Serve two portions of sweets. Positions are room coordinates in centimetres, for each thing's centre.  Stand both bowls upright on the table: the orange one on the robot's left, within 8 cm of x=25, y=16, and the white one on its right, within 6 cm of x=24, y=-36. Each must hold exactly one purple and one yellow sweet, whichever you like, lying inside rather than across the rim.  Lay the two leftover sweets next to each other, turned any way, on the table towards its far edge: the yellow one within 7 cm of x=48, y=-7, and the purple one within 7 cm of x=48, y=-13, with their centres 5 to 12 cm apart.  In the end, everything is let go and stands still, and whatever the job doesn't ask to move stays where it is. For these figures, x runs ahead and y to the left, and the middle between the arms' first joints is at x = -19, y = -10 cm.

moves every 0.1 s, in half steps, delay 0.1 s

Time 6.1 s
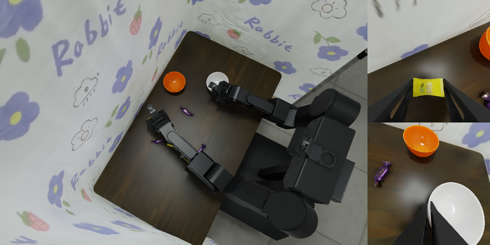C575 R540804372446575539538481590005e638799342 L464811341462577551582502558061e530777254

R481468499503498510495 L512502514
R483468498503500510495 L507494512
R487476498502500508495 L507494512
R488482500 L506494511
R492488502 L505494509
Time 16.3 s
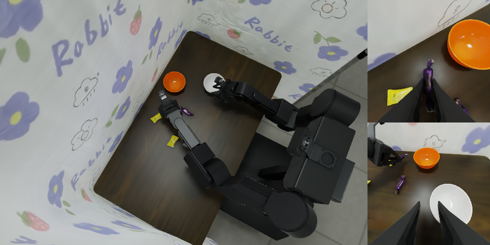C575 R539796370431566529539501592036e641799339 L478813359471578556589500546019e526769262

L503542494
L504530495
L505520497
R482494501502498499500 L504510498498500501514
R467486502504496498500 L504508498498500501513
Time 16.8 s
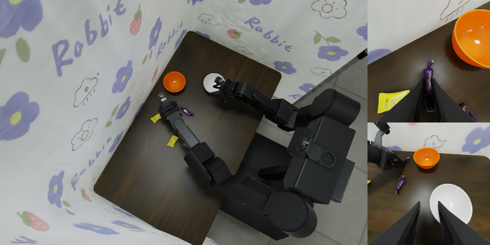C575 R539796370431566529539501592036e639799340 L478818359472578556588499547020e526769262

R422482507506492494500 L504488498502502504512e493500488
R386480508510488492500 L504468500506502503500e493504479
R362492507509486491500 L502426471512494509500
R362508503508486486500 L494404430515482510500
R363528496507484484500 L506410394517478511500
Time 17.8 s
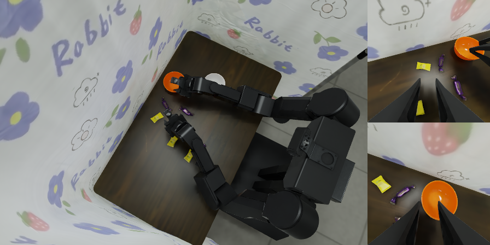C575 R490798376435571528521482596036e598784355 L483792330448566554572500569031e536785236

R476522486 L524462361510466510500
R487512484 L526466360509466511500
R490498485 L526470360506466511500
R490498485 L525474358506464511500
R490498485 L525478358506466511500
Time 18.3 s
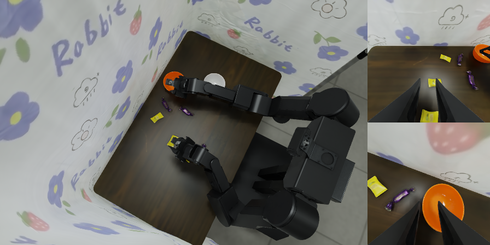C575 R487802377438573527520481596036e594782355 L488784298428557539547499588031e549792218

R490498485 L528482357503466510500
R491496487e494494506 L526484353500466509500
R493496495e496494509 L525486356500468509500
R497496499 L526490353500468512500e583494418
R502500504 L528494352499470510500e588488415
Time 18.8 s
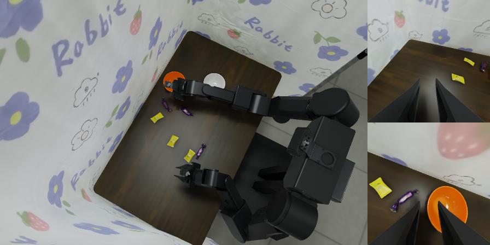C575 R485801374437573527518480596036e593781355 L493780266415550517519498598031e565794201

R503504505 L528500361498474508500
R502502504 L522498369497478511500
L517502406497486506500
L514504435495490503500
L507498471
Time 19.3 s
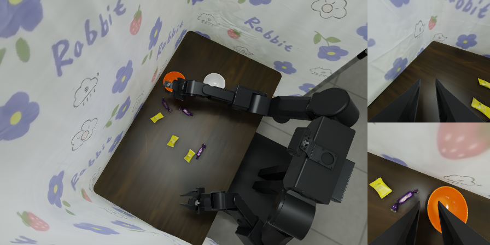C575 R485801374437573527518481596036e592781355 L498781238410544500499499600031e582790184

L504498482
L501496490
L501496490
L501496490
L501496490
L501498493
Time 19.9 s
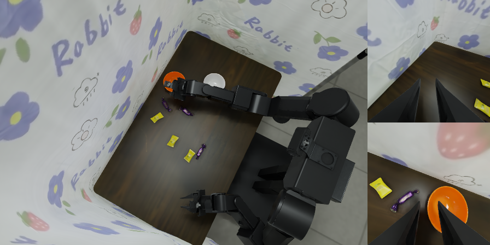C575 R485801374437573526518481596036e593781355 L499781236410544499498499600031e583789183

L501500497
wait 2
R500522504
R499546510
R506562511
R509564509
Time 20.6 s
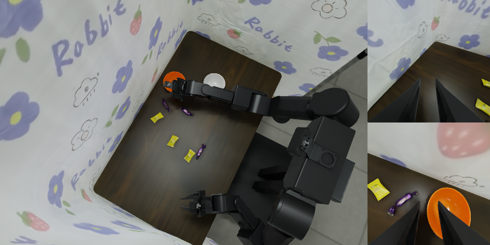C575 R484804375435571526518481596036e593781355 L499781235410543499498500600031e583789182

R506546503
R506534499
R505520497
R504512495
R504510495500500500464
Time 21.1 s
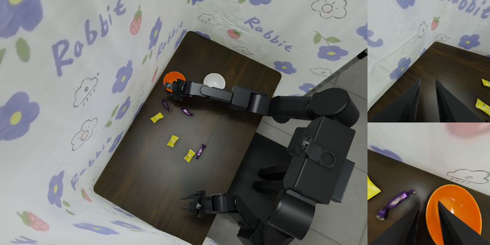C575 R484810376436572527519481596036e593781356 L499781235410543499498500600031e583789182

R503510496500500500464
R504512495499500498478
R506512494
R504510495
R504510495
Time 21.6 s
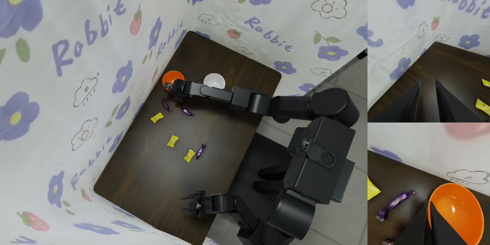C575 R484810376435571527519481596005e593781355 L499781235410543499498500600031e583789182

R504510495
R504510495
R505510497
R505510497
R505510497
R504510498
R504510500
R504508500
R502488499500500500496
R499468498
R499448464502490504496
R496428431501482506496
R494428403501476511496
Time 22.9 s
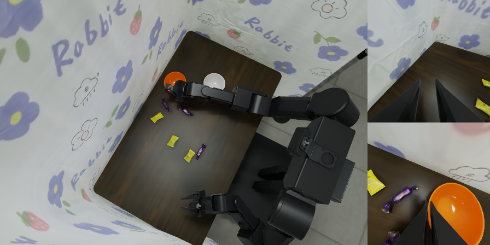C575 R487809372438575525515480597005e594782355 L499781235410543499498500600031e583789182

R490432391501470513496
R491444380500466512496
R491450377499464510496
R492454381499462510496
R494456385499462510496
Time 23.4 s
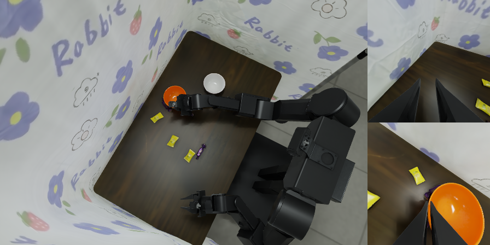C575 R489804348433574508490480598004e598786350 L499781235410543499498500600031e583789182

R496462386499462507496
R496466386499462507496e484492500
R495466384498462508496e480488502
R498468389500462509496
R495464395500462509496
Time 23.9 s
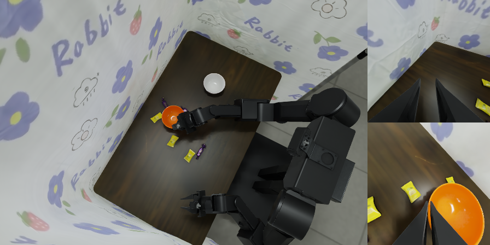C575 R492803321435574487460481590004e597787348 L499781235410543499498500600031e583789182

R494464387498462508496
R494466382498462508496
R494472385498464508496
R493476388499466507496e451474490
R493476388499466507496e445468491
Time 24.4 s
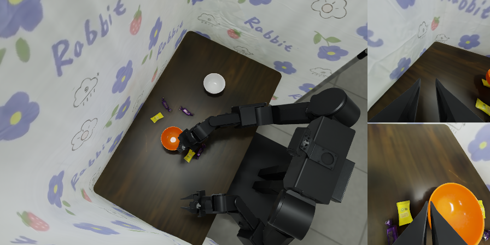C575 R496805295442574466435482574004e593786344 L499781235410543499498500600031e583789182

R488474413502472508496
R488474433501482506496
R488476449498486505496
R487474455499488507496e464474501
R483474466501490506496e464472506
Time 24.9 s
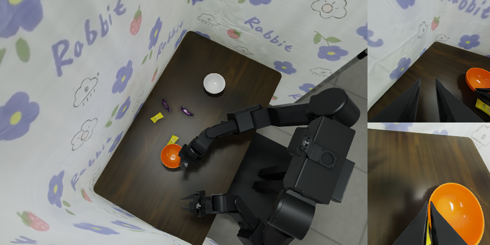C575 R498806277448573456423483562004e587784340 L499781235410543499498500600031e583789182

R485472472502490508496
R483472482499494507496
R486470483499496507496
R484468488499496507496e476478511
R484468491499496507496e477478513
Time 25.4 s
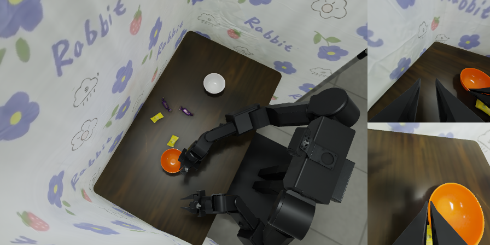C575 R498807272450573454421483559004e584782340 L499781235410543499498500600031e583789182

R483470498502496508496
R481470506501500506496
R482472505501500506496
R482470505501500506496
R487476505
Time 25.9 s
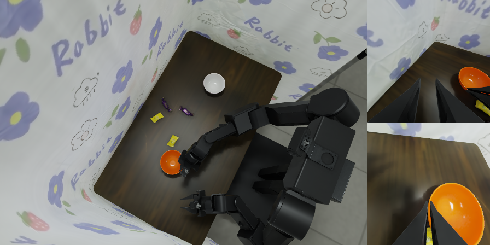C575 R497806271450573454420482558004e583780340 L499781235410543499498500600031e583789182

R494486501
R499492498
R499494498
R499494498
R497496499
hold
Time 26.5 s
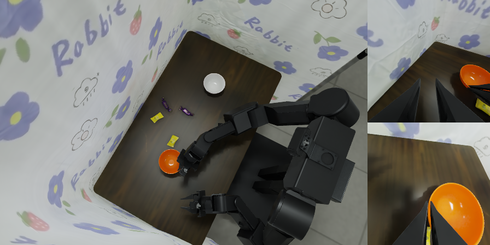C575 R496804271449572454421481558004e581779341 L499781235410543499498500600031e583789182

hold
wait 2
R499520498
R499538498
R501552502
R504552503
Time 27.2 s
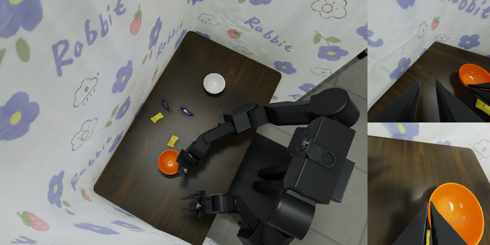C575 R495805271447571453421480558004e581779341 L499781235410543499498500600031e583789182

R505538502e498494508
R507528501e495492512
R509518500504496498532
R501510513502500499532
R499510514502502499526
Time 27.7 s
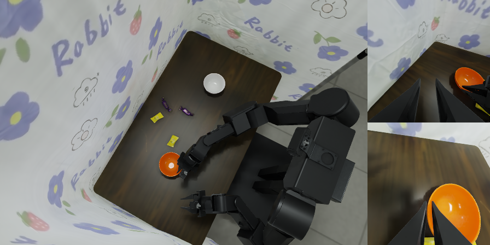C575 R495809269448571452420480557020e580778341 L499781235410543499498500600031e583789182

R502514512502502499506
R502514512
R503514510
R502510504
R502488499
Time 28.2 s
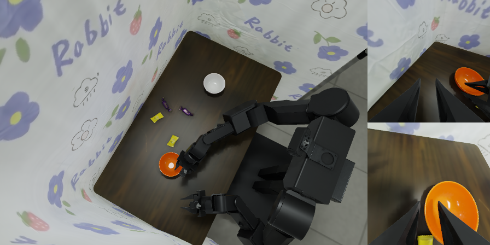C575 R495810270448571453421480557036e581778343 L499781235410543499498500600031e583789182

R502466499
R535450526497498495500
R564440554494496494500
R584468586494494489500
R600500586493492483500
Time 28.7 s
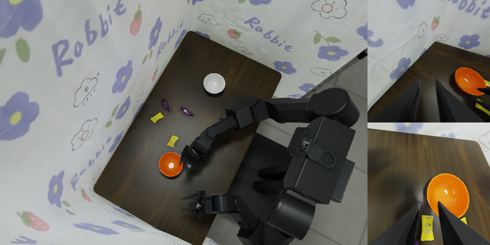C575 R503803278454575452418485555036e585778349 L499781235410543499498500600031e583789182

R598522574495492482500
R590524567494494485500
R560518547494496489509
R541516528497498495509
R518506504496498497505
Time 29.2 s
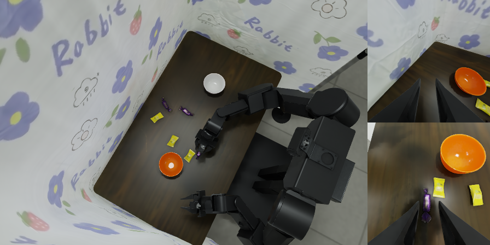C575 R523809296467579449414498551041e601780365 L499781235410543499498500600031e583789182

R511498494
R506496494
R504498495
R504498495
R504498495
R504498495
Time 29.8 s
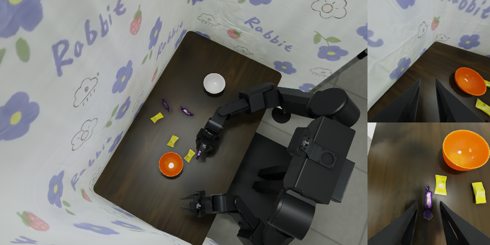C575 R524809296468579448414499550044e602780365 L499781235410543499498500600031e583789182

R504500495
hold
hold
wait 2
R496518497
R494538497
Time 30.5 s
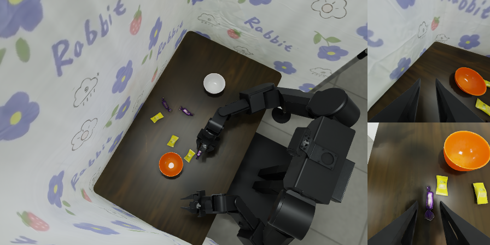C575 R524809295468578446413499550044e603780365 L499781235410543499498500600031e583789182

R495554498
R496554497504500495500
R499540494
R498528492
R499520489
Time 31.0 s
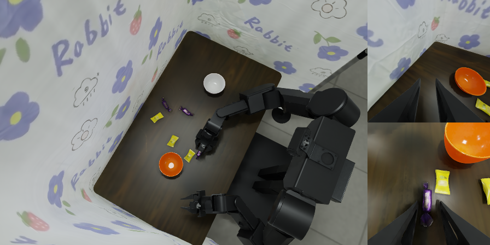C575 R523817297468579447414499551044e603781365 L499781235410543499498500600031e583789182

R500520488
R500518488
R499514487
R499510487502498499460
R499506487502498499460
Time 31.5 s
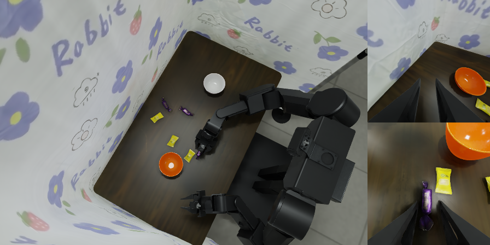C575 R523820297468579447414499551030e603781364 L499781235410543499498500600031e583789182

R499506489502498499470
R499506489502498499483
R499506489502498499483
R500506491502498499483
R501484497500498500490 L504494516501504502514
